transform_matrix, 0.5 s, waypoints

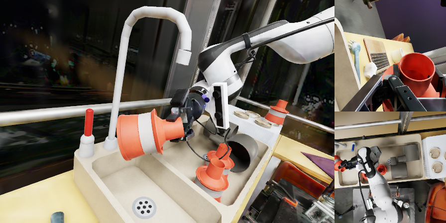R 524 312 270, -41 90 -17, 27 29 92, 47. Camera 313 576 428, 64 -69 -34, -66 -72 23
matrix: -0.871 0.270 -0.411 0.524 -0.332 0.293 0.897 0.312 0.363 0.917 -0.165 0.270; gripper: 0.047

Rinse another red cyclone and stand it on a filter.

matrix: -0.676 -0.620 -0.398 0.532 -0.319 -0.241 0.917 0.301 -0.664 0.747 -0.034 0.266; gripper: 0.006
